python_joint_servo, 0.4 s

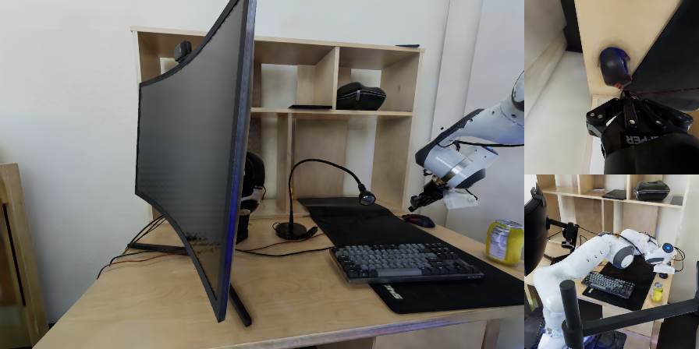R joints -36 62 12 -68 35 155 -71, 778 -373 61, 60 10 -79, -13 99 2, 0. Camera 21 417 362, 97 -16 -17, -16 -99 1
arm.servo_j([-0.630, 1.087, 0.203, -1.188, 0.619, 2.701, -1.234])
arm.gripper.move(0.000)

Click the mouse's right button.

arm.servo_j([-0.621, 1.124, 0.165, -1.091, 0.594, 2.629, -1.200])
